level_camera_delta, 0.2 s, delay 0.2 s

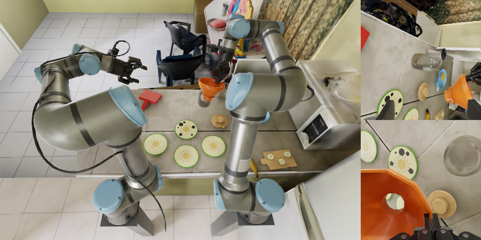R 212 750 779, -20 88 -44, 59 47 66, 4. L -181 693 757, 79 57 22, 55 -82 16, 87. Camera 997, 1 82 57, 100 -1 0

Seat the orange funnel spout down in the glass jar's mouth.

R493506593543482486496 L500500500500500500501
